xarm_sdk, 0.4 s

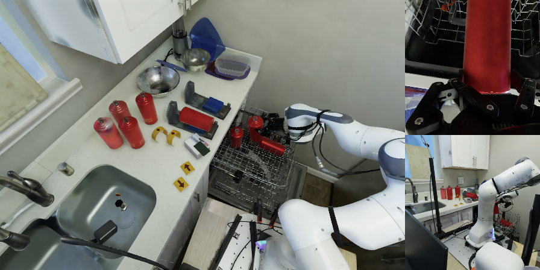R 277 -574 -40, 81 -10 -58, 1 99 -15, 80. Camera 249 197 878, 25 -50 -83, -89 -45 0
arm.set_servo_cartesian([276.6, -573.8, -40.5, -165.5, 53.0, -168.9])
arm.set_gripper_position(773)

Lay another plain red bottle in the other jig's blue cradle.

arm.set_servo_cartesian([304.8, -589.0, 73.5, -177.0, 52.2, -180.2])
arm.set_gripper_position(580)
